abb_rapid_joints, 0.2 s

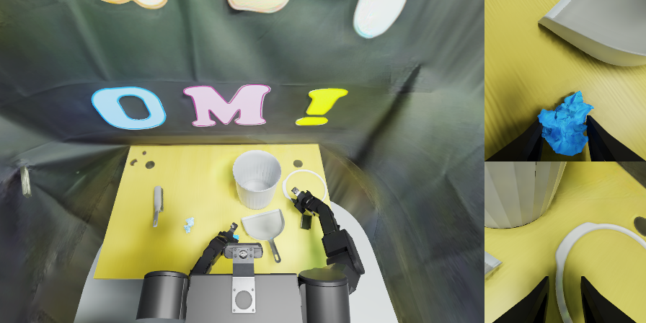R joints -26 27 23 -54 -2 35 10, 536 -266 75, 65 39 -66, 68 -69 26, 31. L joints -2 -9 -27 83 6 -9 -43, 344 55 17, 47 -34 -82, -58 -82 1, 40. Camera -102 -6 1347, 56 1 -83, -1 -100 -2
T_ROB_R: MoveAbsJ [-25.7,26.6,23.2,-54.0,-2.3,34.7,10.0], vmax, fine, tool0;
T_ROB_R: g_MoveTo 31.2;
T_ROB_L: MoveAbsJ [-1.6,-9.5,-27.2,83.5,6.3,-8.6,-42.5], vmax, fine, tool0;
T_ROB_L: g_MoveTo 39.9;

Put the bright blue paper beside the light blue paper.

T_ROB_R: g_MoveTo 32.2;
T_ROB_L: MoveAbsJ [-1.4,-9.5,-27.2,83.5,6.1,-8.5,-42.6], vmax, fine, tool0;
T_ROB_L: g_MoveTo 30.8;
